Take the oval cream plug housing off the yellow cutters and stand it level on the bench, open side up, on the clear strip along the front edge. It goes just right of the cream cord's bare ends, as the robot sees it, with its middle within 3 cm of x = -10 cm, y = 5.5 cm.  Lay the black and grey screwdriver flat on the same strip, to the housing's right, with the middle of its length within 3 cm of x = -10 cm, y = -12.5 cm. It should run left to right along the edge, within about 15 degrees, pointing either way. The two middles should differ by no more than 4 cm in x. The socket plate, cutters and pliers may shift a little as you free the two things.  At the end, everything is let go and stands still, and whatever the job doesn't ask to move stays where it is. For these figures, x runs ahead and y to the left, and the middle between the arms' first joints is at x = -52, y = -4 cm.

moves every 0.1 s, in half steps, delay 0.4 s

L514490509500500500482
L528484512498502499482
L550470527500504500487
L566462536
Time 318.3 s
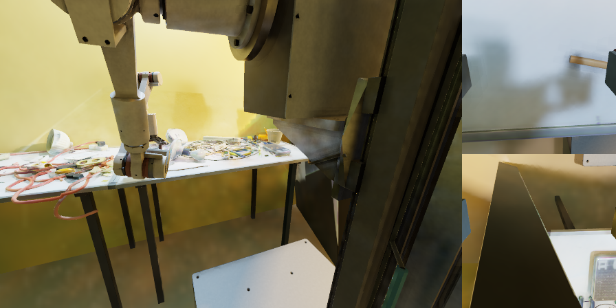C517 R644486436499600500405499469078e724420402 L419564426502600498595499531078e433543367

L580462548500506500500
L589466553500506500500
L595476555499506502500
L599484557499506502500
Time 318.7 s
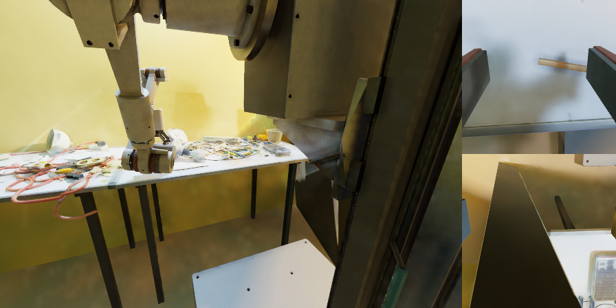C517 R644486436499600500405499469078e724420402 L427559431502600499595498530060e437541373

L599496557498506499500
L599504557498506499500
L597510554500506500500e528474529
L599512555e517472530
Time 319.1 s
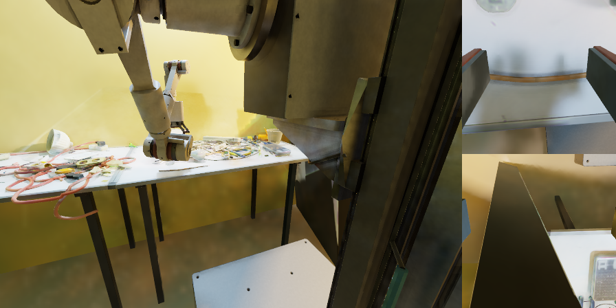C517 R644486436499600500405499469078e724420402 L446552443501600499596499526060e448535384

L593514555499506502500
L595516555499506502500
L589518549497506501500
L578520543e504460531
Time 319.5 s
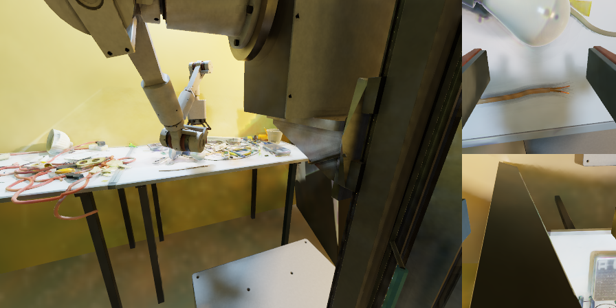C517 R644486436499600500405499469078e724420402 L468551456502600500597498523060e458529392

L557516531e482466526
L532512522499504502500
L516510508
L503506499
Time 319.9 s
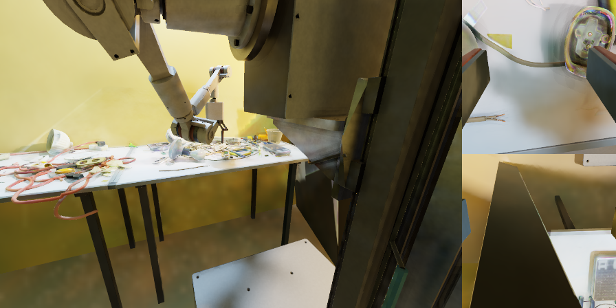C517 R644486436499600500405499469078e724420402 L488554468501600500598499519060e465522398

L497506497e489500500
L498508495
L495508496
L497508497
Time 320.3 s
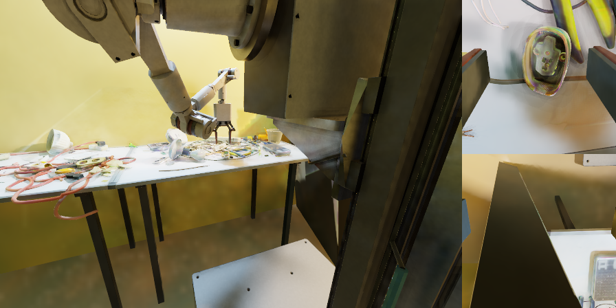C517 R644486436499600500405499469078e724420402 L494555472501600500598499518060e464517402

L499504497
hold
hold
hold
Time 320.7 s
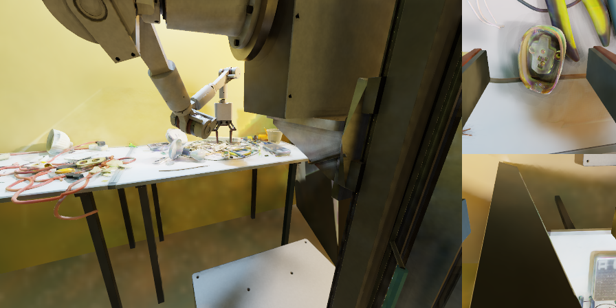C517 R644486436499600500405499469078e724420402 L495555472501600500598499517060e463516403

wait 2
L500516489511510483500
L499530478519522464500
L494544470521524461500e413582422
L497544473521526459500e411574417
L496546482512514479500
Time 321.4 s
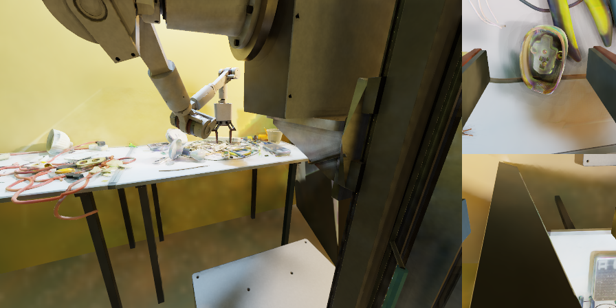C517 R644486436499600500405499469078e724420402 L495555472503600502599496515060e461519401

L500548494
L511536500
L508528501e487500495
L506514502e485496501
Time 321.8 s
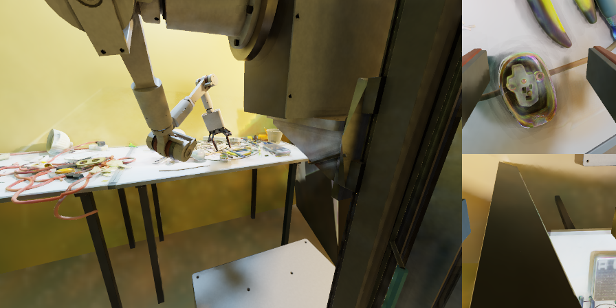C517 R644486436499600500405499469078e724420402 L494564467531594513595469496060e447533387

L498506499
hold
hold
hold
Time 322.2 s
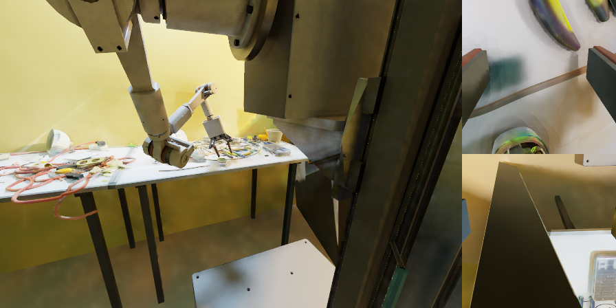C517 R644486436499600500405499469078e724420402 L497570467533594513594468495060e446536384

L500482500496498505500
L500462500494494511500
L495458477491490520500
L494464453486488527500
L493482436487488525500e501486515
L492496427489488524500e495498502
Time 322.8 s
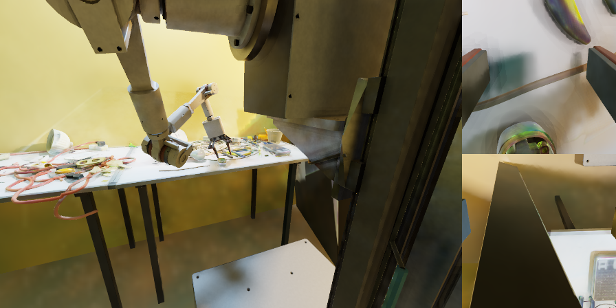C517 R644486436499600500405499469078e724420402 L496569467529595511596471498060e446535385

L488512434490492522500
L494518447491492518500
L496528469495496509500
L500534489
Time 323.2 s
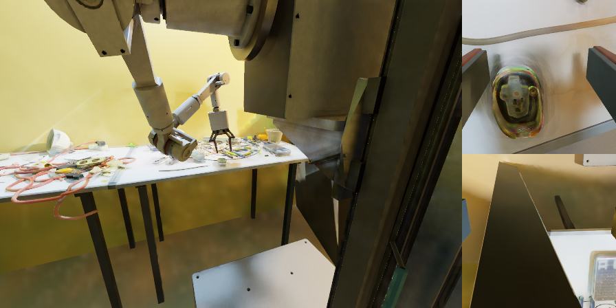C517 R644486436499600500405499469078e724420402 L495562456512599505599488509060e449531390

L499530496
L499526497
L499516497
L501504498
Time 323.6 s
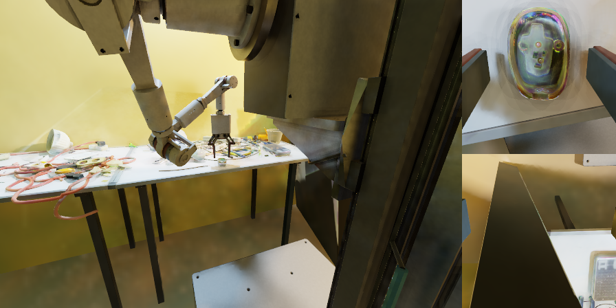C517 R644486436499600500405499469078e724420402 L493567447501600500599499514060e449533388

hold
hold
hold
L500500500500500500468
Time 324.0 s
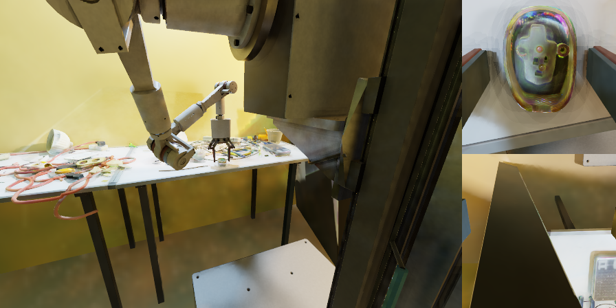C517 R644486436499600500405499469078e724420402 L493571447501600500599499514060e448535386

L500500500500500500468
L500500500500500500478
L500500500500500500486
L500500500500500500486
L500500500500500500486
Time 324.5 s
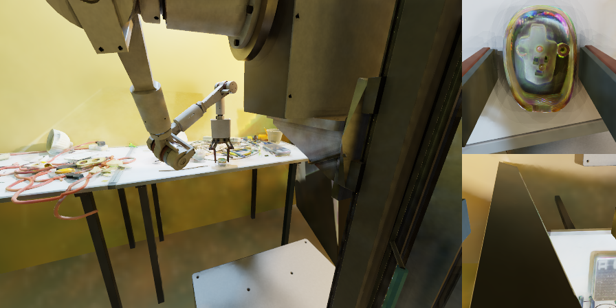C517 R644486436499600500405499469078e724420402 L493571447501600500599499514047e448535386

L501488498
L499474496
L504484484
L506500472
L505514481
L502522494
